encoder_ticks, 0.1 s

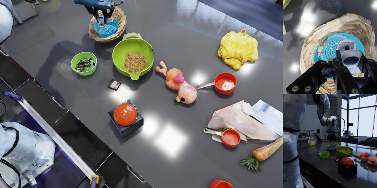R joints -26 19 42 -110 -10 123 -10, 583 154 129, -5 7 -100, -49 87 8, 32. Camera 172 -426 723, 34 29 -89, 63 -77 -1
1757,2263,2525,794,1940,3453,1934,32

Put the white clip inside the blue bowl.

1786,2287,2506,804,1898,3473,1983,0
